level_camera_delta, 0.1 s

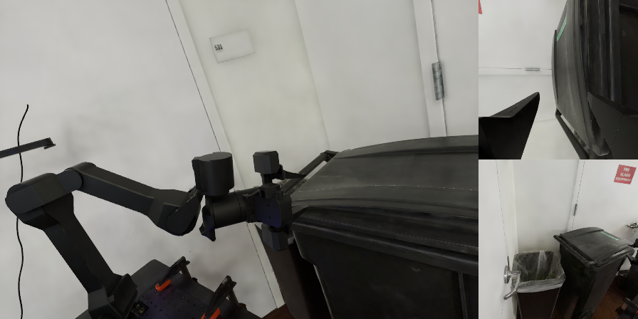R 63 214 444, 90 24 36, -19 97 -16, 61. Camera 428, -8 24 97, 95 32 0

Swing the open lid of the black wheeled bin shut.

done
